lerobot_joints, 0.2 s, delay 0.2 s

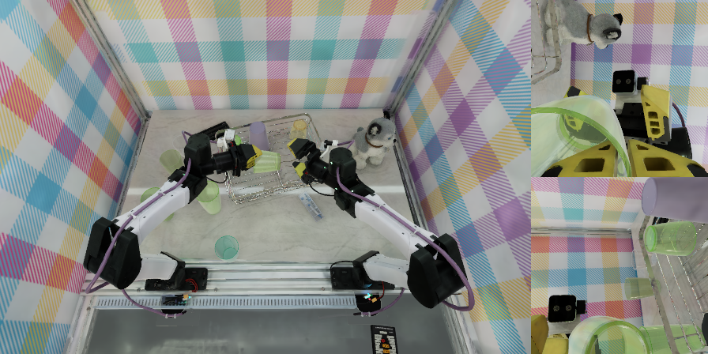R joints 28 67 41 12 -18 80, 328 -80 255, 68 69 -24, -9 -24 -97, 91. L joints -26 77 51 15 43 -83, 310 28 290, 34 -93 -15, 6 -13 99, 5. Camera -161 -1 960, 50 1 -86, 0 -100 -1
{"right_j1.pos": 27.6, "right_j2.pos": 67.4, "right_j3.pos": 41.4, "right_j4.pos": 12.1, "right_j5.pos": -18.2, "right_j6.pos": 80.1, "right_grip.pos": 98, "left_j1.pos": -26.3, "left_j2.pos": 76.7, "left_j3.pos": 50.8, "left_j4.pos": 14.9, "left_j5.pos": 43.4, "left_j6.pos": -82.8, "left_grip.pos": 6}

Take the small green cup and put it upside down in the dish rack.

{"right_j1.pos": 29.1, "right_j2.pos": 61.6, "right_j3.pos": 33.5, "right_j4.pos": 26.1, "right_j5.pos": -23.1, "right_j6.pos": 90.7, "right_grip.pos": 99, "left_j1.pos": -26.0, "left_j2.pos": 77.5, "left_j3.pos": 50.5, "left_j4.pos": 26.5, "left_j5.pos": 44.5, "left_j6.pos": -90.0, "left_grip.pos": 0}
